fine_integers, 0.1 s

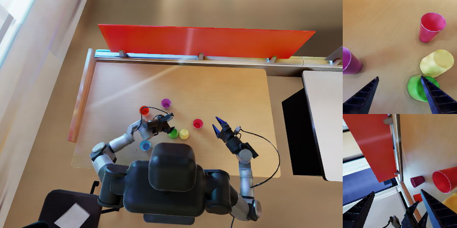R 383 -292 230, 85 45 -28, -34 4 -94, 85. L 393 1 124, 41 -58 -71, -82 -57 -1, 79. Camera 49 -25 1346, 32 2 -95, 5 -100 0
38294,-29247,22959,-15246,11354,-6079,8525,39288,94,12437,23202,-12184,9634,7947

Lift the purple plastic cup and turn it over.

38291,-29248,22958,-15246,11361,-6077,8666,44773,3709,12588,25355,-9049,10506,10303
